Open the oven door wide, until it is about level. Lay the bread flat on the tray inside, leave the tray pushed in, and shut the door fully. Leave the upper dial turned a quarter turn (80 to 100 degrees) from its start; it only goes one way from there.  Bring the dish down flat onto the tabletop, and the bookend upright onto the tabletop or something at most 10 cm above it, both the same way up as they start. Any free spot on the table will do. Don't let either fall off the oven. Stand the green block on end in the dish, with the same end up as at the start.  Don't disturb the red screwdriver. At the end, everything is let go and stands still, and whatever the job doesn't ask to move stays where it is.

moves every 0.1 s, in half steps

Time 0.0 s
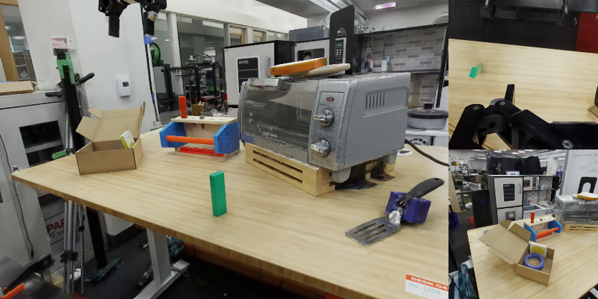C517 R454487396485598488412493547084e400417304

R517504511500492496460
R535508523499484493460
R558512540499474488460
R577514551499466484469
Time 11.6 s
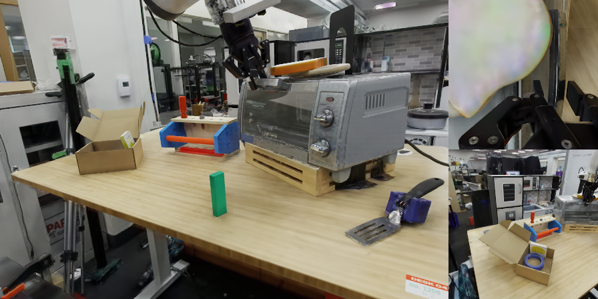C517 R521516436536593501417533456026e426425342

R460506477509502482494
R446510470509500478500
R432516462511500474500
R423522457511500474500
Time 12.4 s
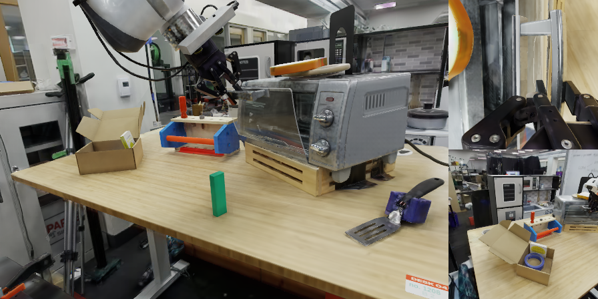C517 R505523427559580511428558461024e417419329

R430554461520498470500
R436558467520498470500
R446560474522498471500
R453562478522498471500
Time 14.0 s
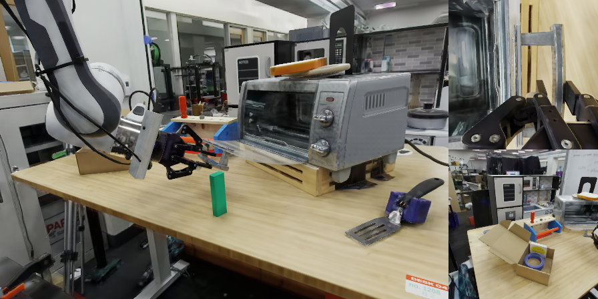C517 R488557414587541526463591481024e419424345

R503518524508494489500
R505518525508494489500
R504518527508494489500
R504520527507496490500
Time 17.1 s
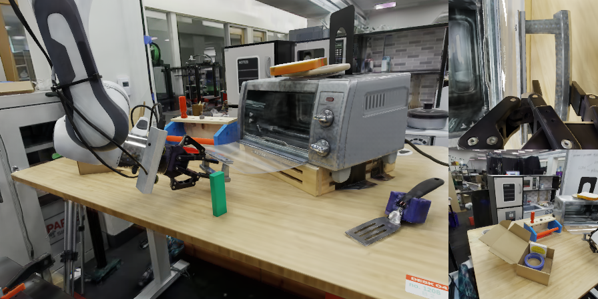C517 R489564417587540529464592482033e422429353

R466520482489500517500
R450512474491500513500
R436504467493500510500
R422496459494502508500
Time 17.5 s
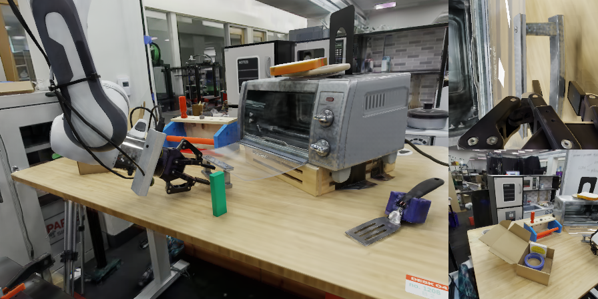C517 R485567415585544528460589479032e421428352

R422458459495502506500
R429420463
R449378469497502501500
R462354473498502499500
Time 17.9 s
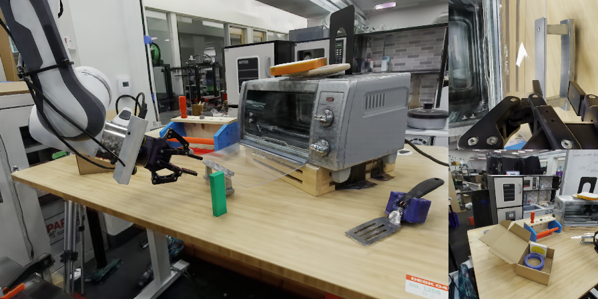C517 R479559413586544527461590480032e416424345

R485346485502504492500
R503346495506506485500
R522362509508510475500
R538378518510516467500
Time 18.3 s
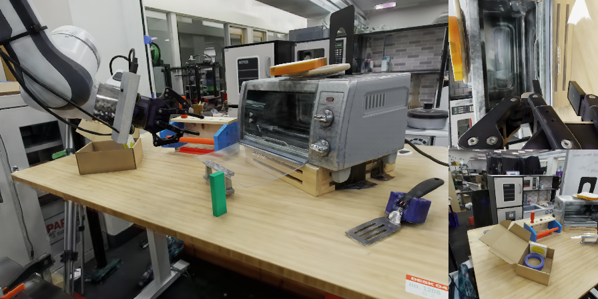C517 R483534415590534527469594486032e409418327

R552392530512518464500
R559404542512520464500
R576420549510518467500
R593438555509516473500
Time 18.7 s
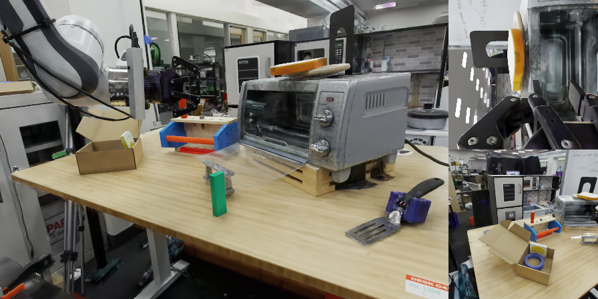C517 R493513419597511520490599497032e409418328

R596470550505510482500
R594494540502506492500
R581510531
R563518526
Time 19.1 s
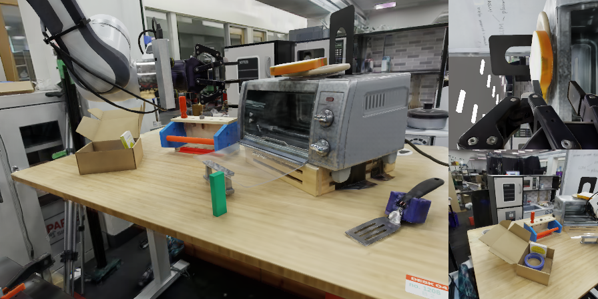C517 R508505423599501515499600500032e413420335

R541522526498500504500
R530526525499498506500
R524528524499498506500
R523530521498496508500
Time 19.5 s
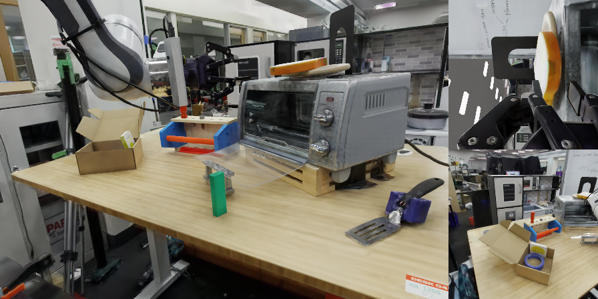C517 R514504425599498514502600500032e416421337

R521530520498496508500
R519530519498496508500
R518530518498496508500
R516532517497496510500
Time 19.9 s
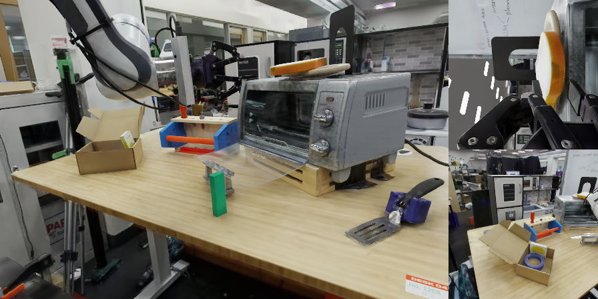C517 R518503425599498514502600500032e417421338

R511532517497496510500
R507532517497498510500
R501532516498498508500
R499532515498496508500
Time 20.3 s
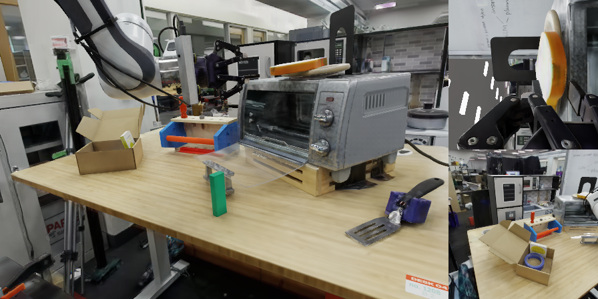C517 R519503426599498514502600500032e418422339

R497534514498496508500
R497532514498496508500
R498526512498498508500
R500518509
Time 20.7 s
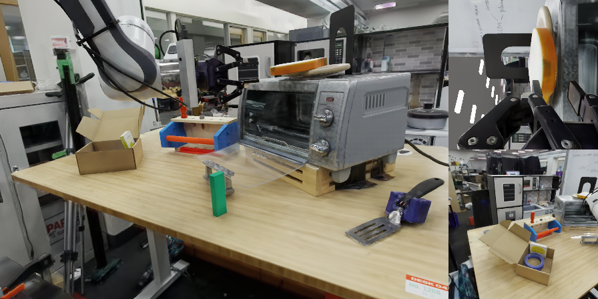C517 R519506427599501515499600499032e418422340

R500510504
R497504501
hold
R496498500
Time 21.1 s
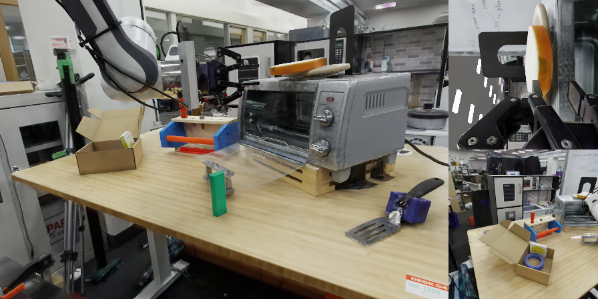C517 R519508428599502516498600499032e419422340

R496498498
R497498496
R500498496
R500498496
R498498495
R497498496
R497498496
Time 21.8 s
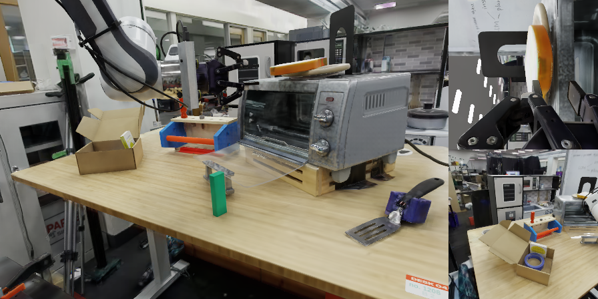C517 R519508428599502515498600499032e419422340

R514496498500500496507
R531492501499500493507
R544492503499500493506
R550492508499500493500
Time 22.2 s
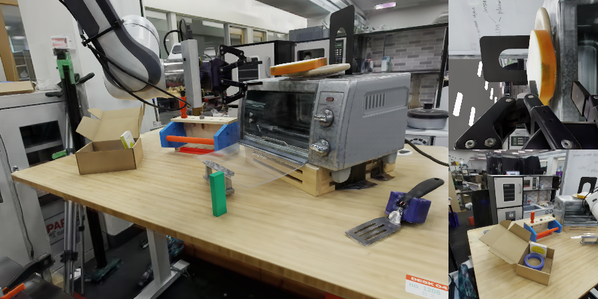C517 R522506427599502514498600500040e420423340

R541496512499498493500
R537500515498496495500
R534502518497494496500
R534502518497494496500
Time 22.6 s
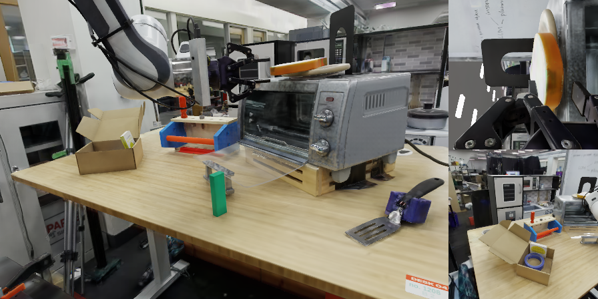C517 R527506427599500513500600500040e421423342

R528502515497494496500
R527504514497494496500
R526504516497494496500
R527504517
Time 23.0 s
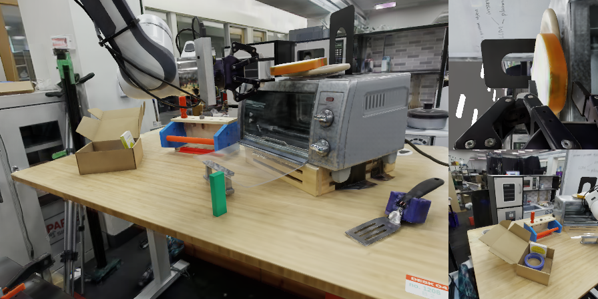C517 R529505427599500513500600500040e422424342

R528504515
R526504516
R520504513
R514504512
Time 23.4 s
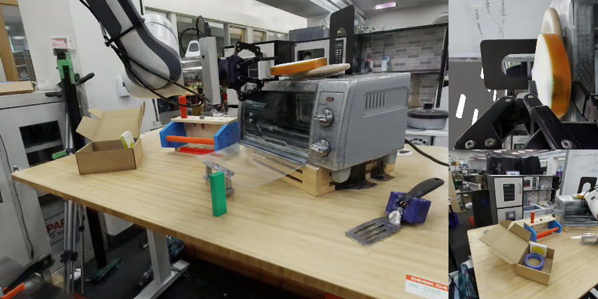C517 R531505428599500513500600500040e423424343

R511506513
R510506512
R510506512
R509504509
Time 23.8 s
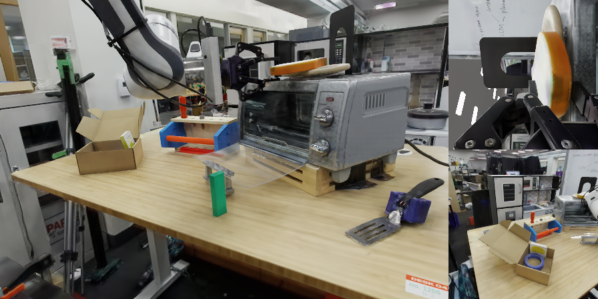C517 R532505428599499514501600499040e424425343

R505504507
R499502506
R497500505
R496498503
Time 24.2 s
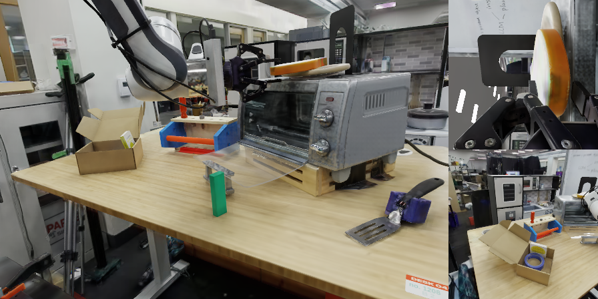C517 R533506429599499516501600499040e424425344

hold
hold
hold
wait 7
R498498499500502500460
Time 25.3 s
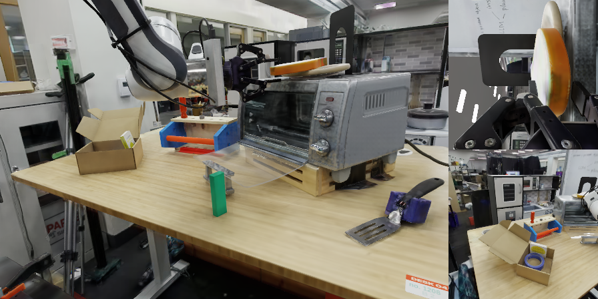C517 R533506429599499516501600499038e424425344

R498498499500502500460
R498498499500502500463
R499498497500502500473
R499500497500502500482
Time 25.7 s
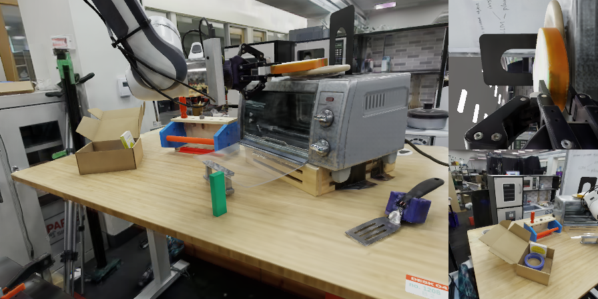C517 R533505430599498516502600500017e424425344

R497502496499502502482
R497502496499502502482
R497502496
R497502496
R497502496
R497502496
R499502497
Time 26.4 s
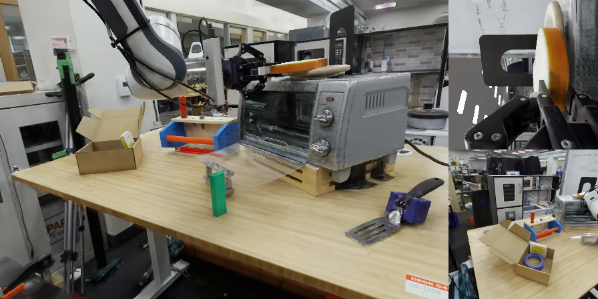C517 R533505430599499515501600500017e424425344

hold
hold
hold
R496482498
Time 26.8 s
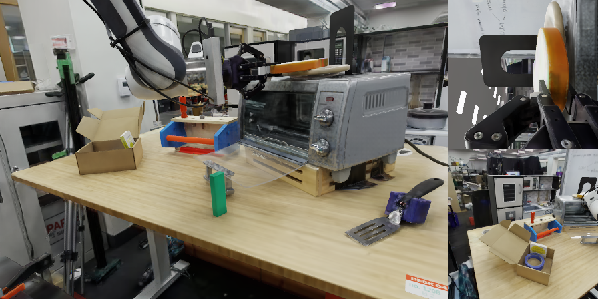C517 R533505429599499514501600499017e424425344

R495460497
R473440491
R454422485
R429440476
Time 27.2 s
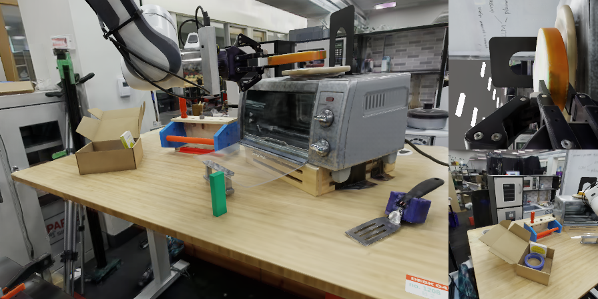C517 R531500429599500513501600499017e422423341

R410462469
R404484463
R401492460
R403490456
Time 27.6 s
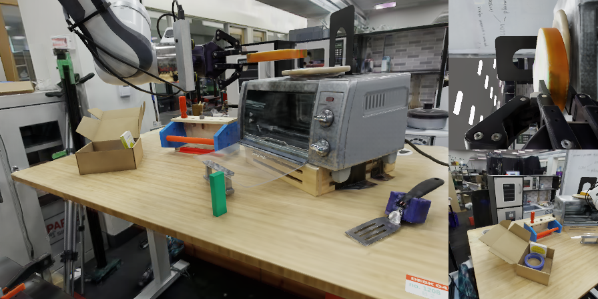C517 R519498426599502515498600499017e415420334

R405488457501498494490
R405488457501498494490
R405488457503498495490
R409486459503498495490
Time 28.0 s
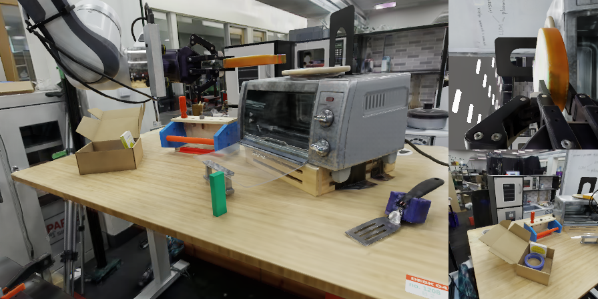C517 R503500420599503515497600498017e409418327

R414502462502494501490
R422520464500488509490
R440522469499488511490
R462536478497482519490
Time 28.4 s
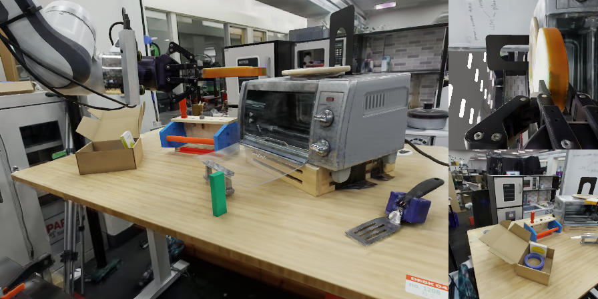C517 R492506416598509519492600495017e405417320

R480542487497480523490
R493534492499482520490
R505528496498482517490
R507524499497482514490
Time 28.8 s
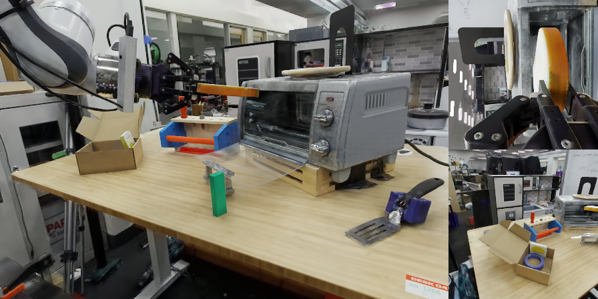C517 R489514414594522526479597492017e404417316

R509522500497482514490
R509516500498484512490
R509508500498486508490
R508504502500488504490
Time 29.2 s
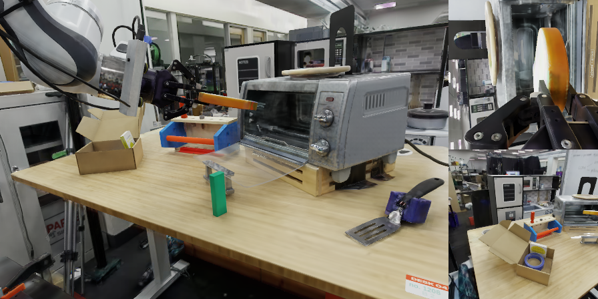C517 R489519414590530530472595489017e405417315

R508504502500488504490
R508506502500488504490
R509506500500490504490
R510504498501490503490
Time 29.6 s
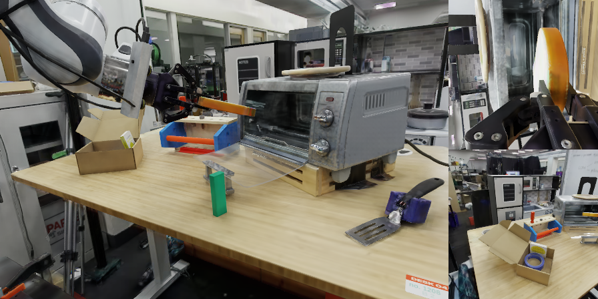C517 R488522415588535533468594487017e405417314

R509498500502492501490
R511494501503494499490
R511490501503496499490
R511490501504496497490
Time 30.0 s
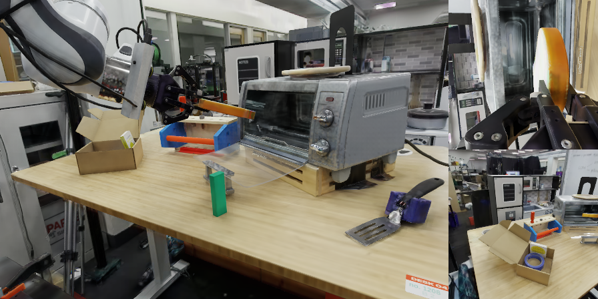C517 R488522414587536534467593486017e405417314

R511488501504496497490
R511488501504496497490
R508490502
R506492501
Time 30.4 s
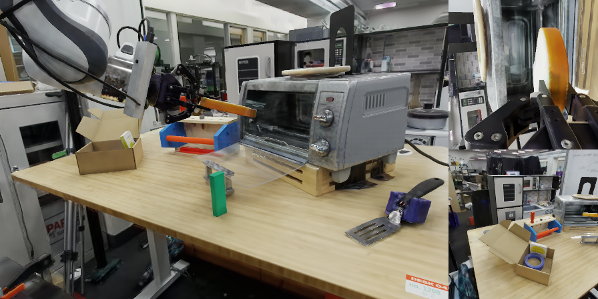C517 R490522414587535535468594486017e405417314

R502494501
hold
hold
hold
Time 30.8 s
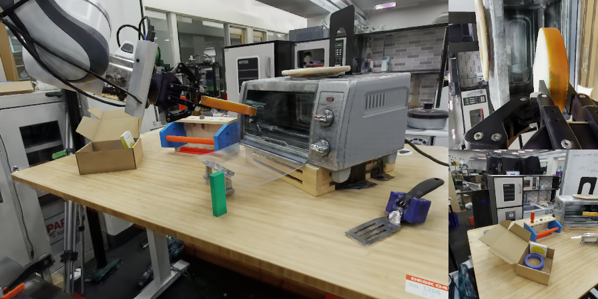C517 R490521415587535536468594487017e405417313

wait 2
R520510508
R541518517
R565530527501498498490
R581540540
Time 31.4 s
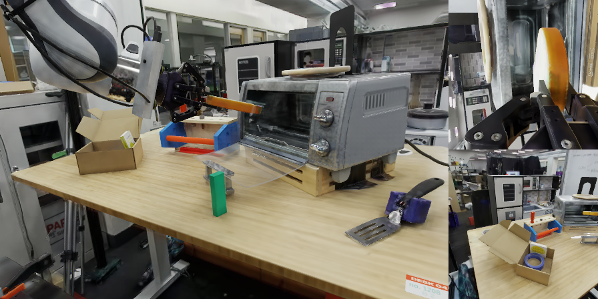C517 R494521415587533537470595488017e407417316

R591550550
R595556556
R595558561497500501490
R592558562
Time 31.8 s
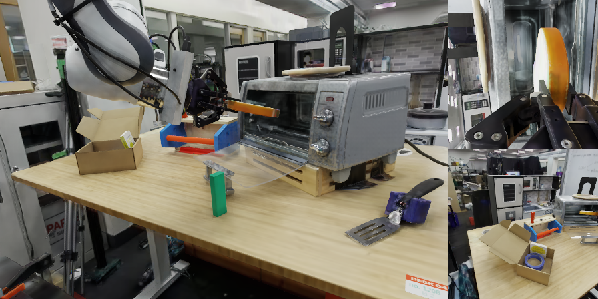C517 R507525419587532538471595488017e414418326

R589556562
R587556561
R585554562
R585554562
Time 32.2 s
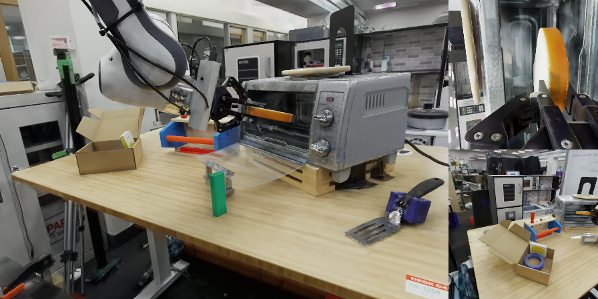C517 R517530424587532537471595487017e421421336

R582552563
R582552563
R576552562
R569550558
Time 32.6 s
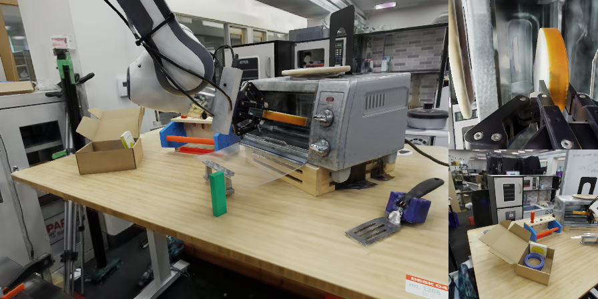C517 R529534430587532537471595487017e428427345

R555546551
R547542545
R538538540
R531536536
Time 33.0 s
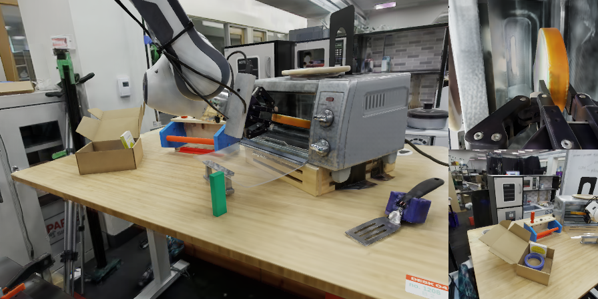C517 R535538434587532537471595487017e432430350

R524532533
R521532529
R521530529
R521530529
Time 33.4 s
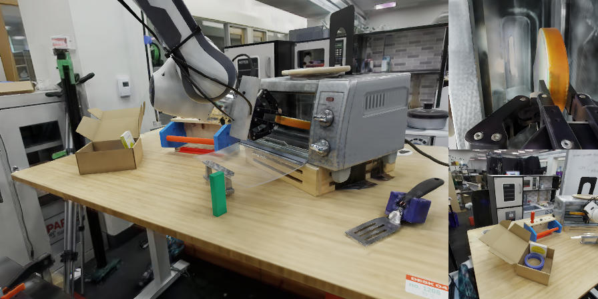C517 R537539435587532537471595487017e434432351

R521530529
R517528527
R512526524
R507524522
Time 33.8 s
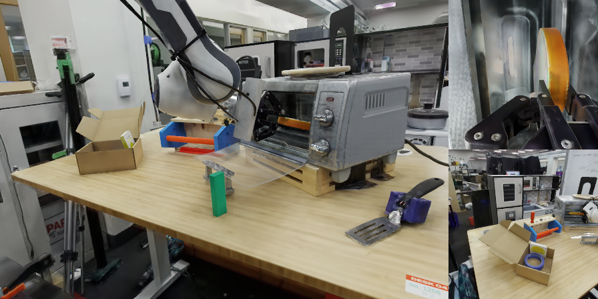C517 R539540436587532537470595487017e436434353

R505522521
R503522520
R502518517
R502514514
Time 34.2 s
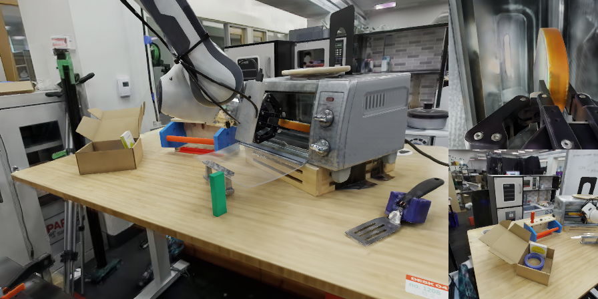C517 R540542438587533537470594487017e437435354

R499508511
R496502507
R496498503
R496496500
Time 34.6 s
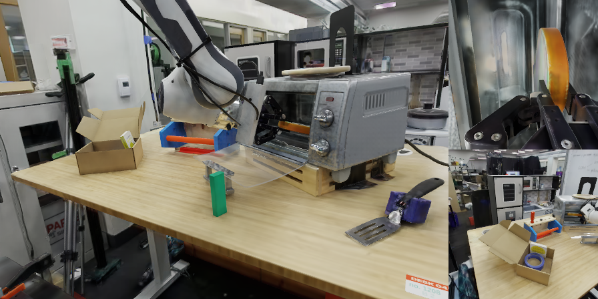C517 R540544439587533537470594487017e437436356

R496496498
R497496496
R497496496
R497496496
R497496496
R497496496
R497496496
R497496496501498498514
R497496496501498498511
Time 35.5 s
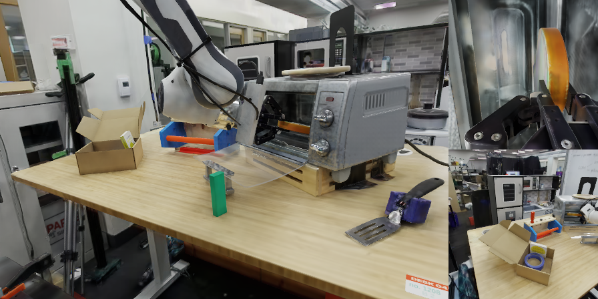C517 R540544440586533538470594486021e437436356

R498496495500500500511
R499496493
R499498493
R501500494
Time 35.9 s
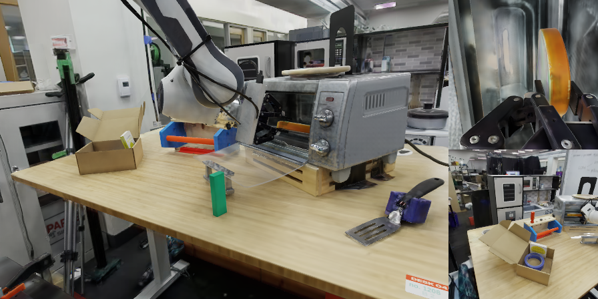C517 R540543439586533538470594487028e437436355

R500500496
hold
hold
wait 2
R488502494
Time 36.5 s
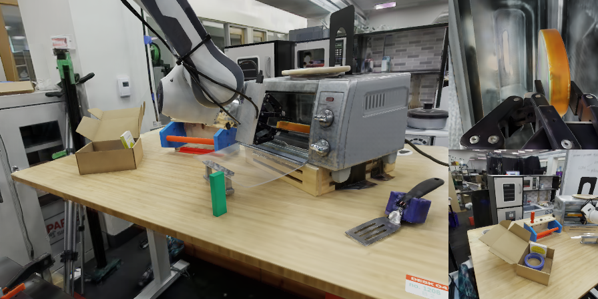C517 R540543439586533538470594487028e437435355

R474502484
R462500478
R458496473
R445488471
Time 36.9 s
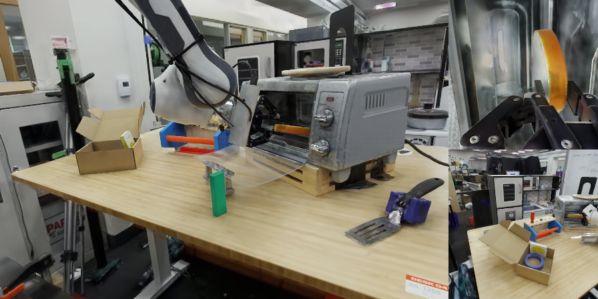C517 R535544437586534538469594485028e435434353

R434484470500502500500
R420474472499502506500
R411464476496500512500
R418460480494500511500
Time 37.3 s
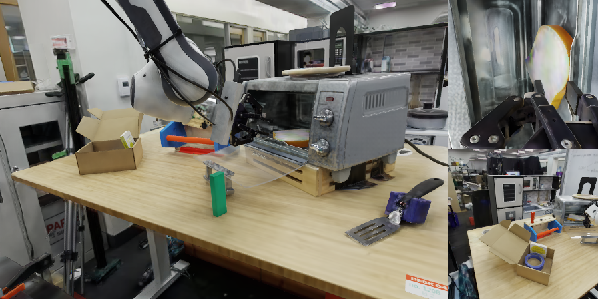C517 R526543434585537538466593485028e431429349

R420460481492500511500
R426464482492500511500
R434470484492498511500
R444476486494498512500
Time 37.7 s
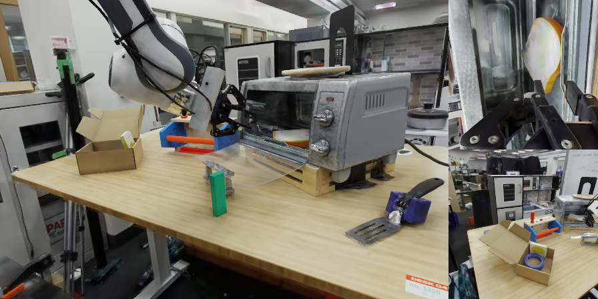C517 R514537432582544537460590482028e424424341

R461482489495500509500
R469486491496500507500
R471490494495500506500
R472492497495500506500
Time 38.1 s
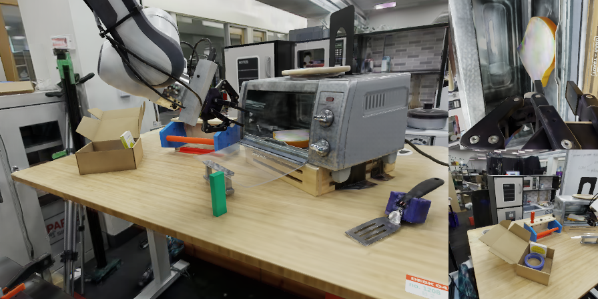C517 R509535430580547537457588481028e421422337

R474492498495500504500
R476490499
R478490500497498505500
R478490500497498505500
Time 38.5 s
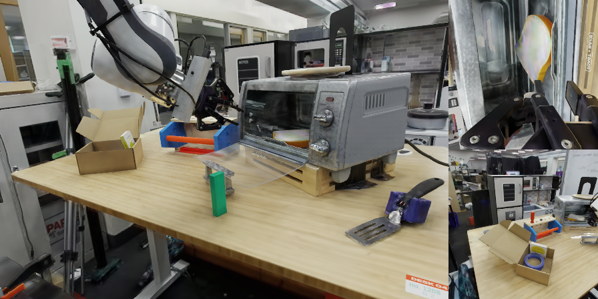C517 R506534430579549536456587480028e420421335

R482492500
R488494501
R493498501
R495498502
